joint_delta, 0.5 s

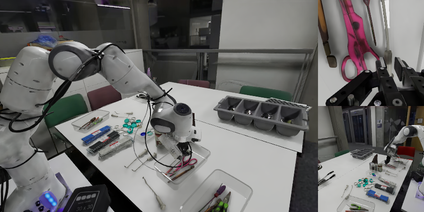R joints -32 36 3 -111 37 151 -47, 571 -288 37, 26 20 -94, 22 94 26, 21. Camera 27 -674 627, 65 64 -41, 68 -73 -7

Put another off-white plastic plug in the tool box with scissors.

R515441473490460447538502
